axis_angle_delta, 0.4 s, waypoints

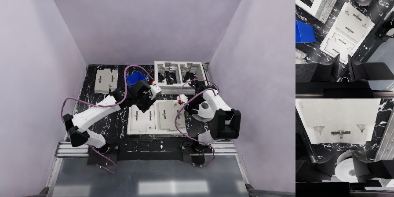R 243 -269 96, 0 41 -91, 100 -1 0, 60. L 191 26 248, 36 -52 -78, -83 -56 0, 30. Camera -191 35 956, 52 -2 -85, 0 -100 2

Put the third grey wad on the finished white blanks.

right position: -0.6 1.1 -0.2; rotation: 0.96 0.14 0.23 4.2; gripper: 6.0
left position: 0.0 0.0 0.0; rotation: 0.85 0.52 -0.02 0.1; gripper: 3.0
